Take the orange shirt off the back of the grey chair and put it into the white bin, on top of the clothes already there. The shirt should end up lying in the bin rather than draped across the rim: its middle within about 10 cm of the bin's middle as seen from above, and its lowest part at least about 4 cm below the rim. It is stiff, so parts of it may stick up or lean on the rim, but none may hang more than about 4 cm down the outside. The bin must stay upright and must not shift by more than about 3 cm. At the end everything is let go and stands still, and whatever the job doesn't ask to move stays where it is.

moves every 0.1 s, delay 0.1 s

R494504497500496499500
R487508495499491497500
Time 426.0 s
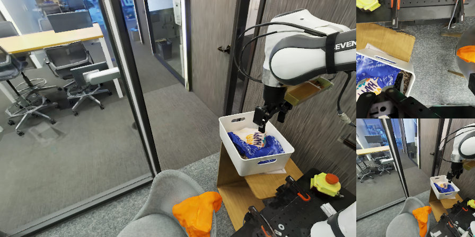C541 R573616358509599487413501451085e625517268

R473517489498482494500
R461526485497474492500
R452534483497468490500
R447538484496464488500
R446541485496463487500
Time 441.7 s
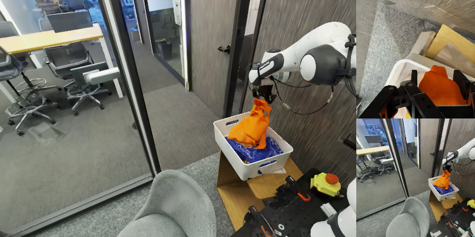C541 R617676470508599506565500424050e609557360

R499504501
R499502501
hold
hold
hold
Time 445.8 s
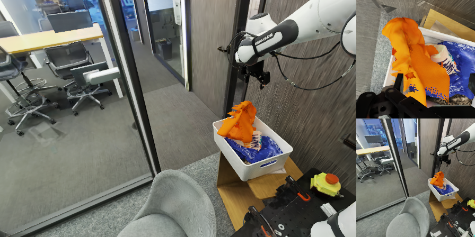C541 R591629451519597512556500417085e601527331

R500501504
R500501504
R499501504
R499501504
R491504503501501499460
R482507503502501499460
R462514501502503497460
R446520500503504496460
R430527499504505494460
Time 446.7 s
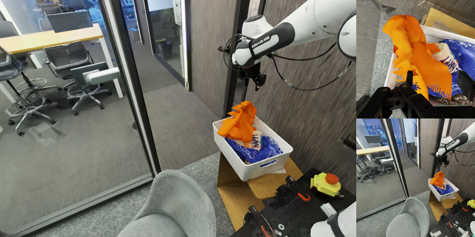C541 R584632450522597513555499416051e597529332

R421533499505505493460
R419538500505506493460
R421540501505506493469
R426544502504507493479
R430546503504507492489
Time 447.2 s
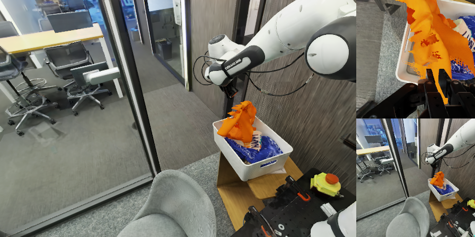C541 R554645446530594518550500413001e584537336

R436551504503507492500
R440556505503507492500
R452563507503507493500
R462568508503507493500
R479571510503506494500
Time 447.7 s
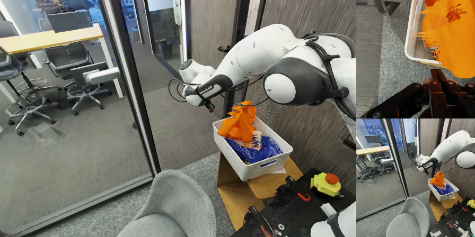C541 R532666444539590519544500410000e569555342

R491572512502505495500
R501568513502504496500
R506564514502503497500
R508559514502502498500
R509555514502502499500
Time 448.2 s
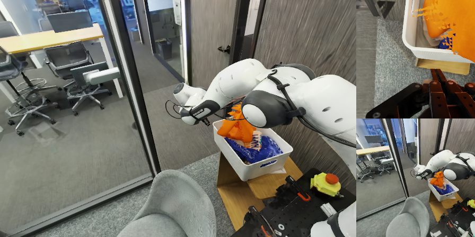C541 R532692445546587518540498408000e563574348

R513546516
R518538518
R521523520
R523512521
R521503521
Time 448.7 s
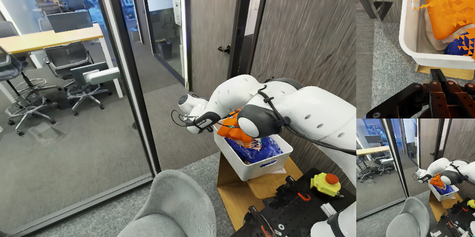C541 R539705449548586518538499408000e563585351

R519500520
R517499519
R518500519
R518502518
R519502518
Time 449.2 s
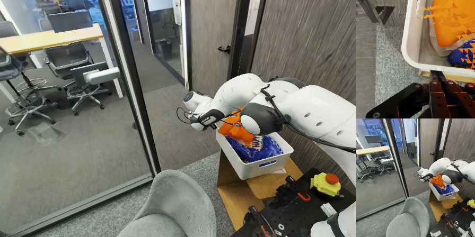C541 R545705454547586519537500407000e566586354

R518503518
R517503517
R513503514
R509503510
R505502507
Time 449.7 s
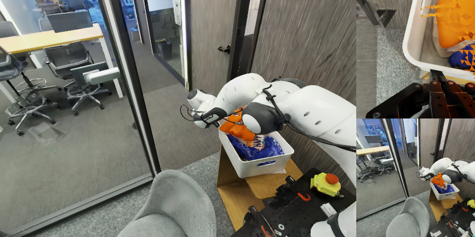C541 R550705458547586519537500407000e569587355

R504502505
R503502505
R503502505
R503502505
R503502504
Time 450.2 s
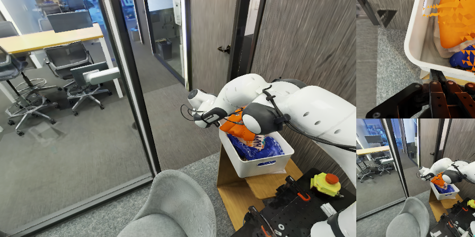C541 R550705459547586519538500408000e569588356

R502501502
hold
hold
R498500498
R498500498
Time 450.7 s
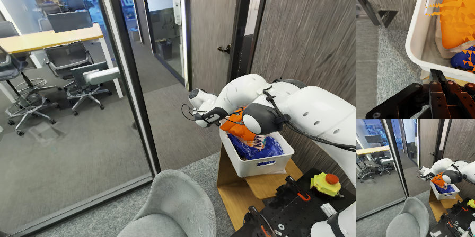C541 R551705460546587519538500408000e570589356

R498500498
R498500498
R498500498
R498500498
R498500498
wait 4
R495493501
R489487503
R486475507501500499500
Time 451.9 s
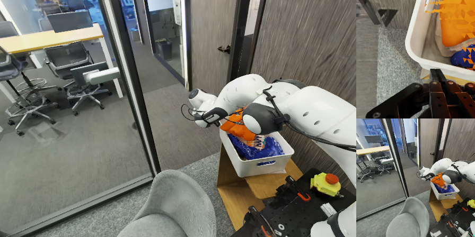C541 R549705460546587519539500408000e569588356

R485465510
R490457513500498497500
R495452514500498497500
R505451518500497496500
R515451521500496495500
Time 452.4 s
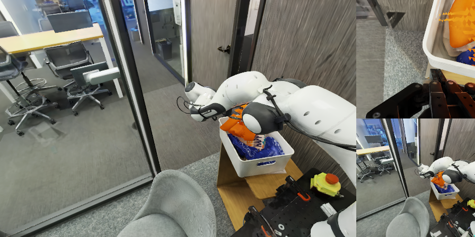C541 R545693466545586522541502409000e570587356

R530459525500496495500
R541468527500496494500
R550482526500497494500
R554492524500497495500
R552502521501497496500
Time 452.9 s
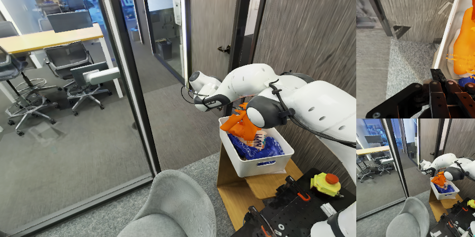C541 R558682476549584524544500410000e574584358

R550509519501496497500
R546515513501497497500
R542518510501497497500
R533516506501498498500
R525514504
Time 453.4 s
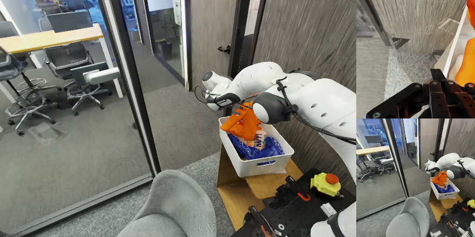C541 R575687482550583526546500411000e580585361

R515508503
R507503502
R503499501
R501498501
R501498501
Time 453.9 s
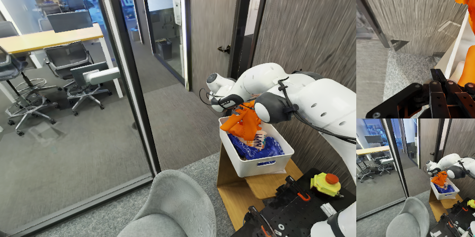C541 R579690483549583526546501411000e582586362

R502498500
hold
hold
hold
hold
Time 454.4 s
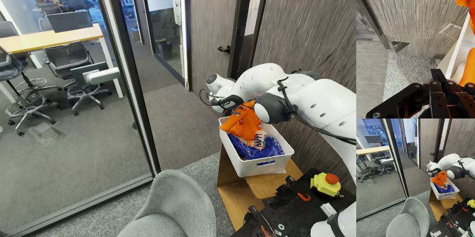C541 R579690483550582528547500412000e581585362

hold
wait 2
R501499494
R502499488
R503499480
R504499474
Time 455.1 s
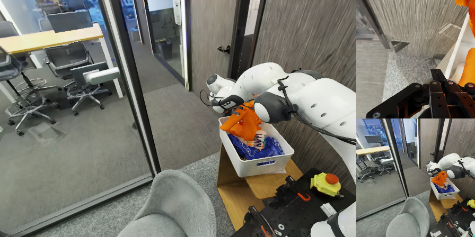C541 R580690482550582528548500413000e581583361

R505499470
R506499467
R507502465
R508505464
R510509464498503500500
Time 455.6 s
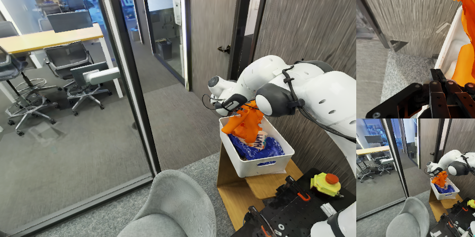C541 R580689475549582530550502413000e579574359

R510512464498503500500
R510513467499503500500
R509515470499503500500
R507514476499503500500
R506512481499503500500
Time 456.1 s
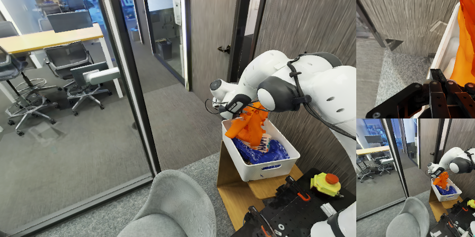C541 R582689468550582530550501413000e578568356

R505512484499503500500
R504513486499503500500
R504513487499503500500
R504514488499503500500
R504514488499503500500
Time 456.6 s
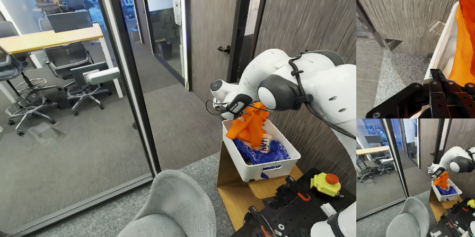C541 R582689467549582530550501413000e578566355

R504514488499504500500
R504514488499504500500
R504514488499504500500
R504514488499503500500
R504514488498503500500
R504514488498503500500
R504514489498503500500
R501506492498503500500
R499498495498503500500
R495487499498503500500
R492475503498503500500
R490464505498503501500
R487457508497503502500
R487452507497502503500
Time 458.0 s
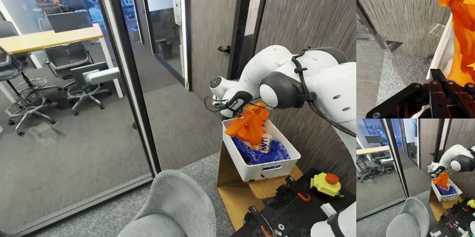C541 R581681468550581530549502413000e579563354

R488451506496502504500
R492448502495502505500
R495446499495502507500
R500443491494502509500
R505441483493501511500
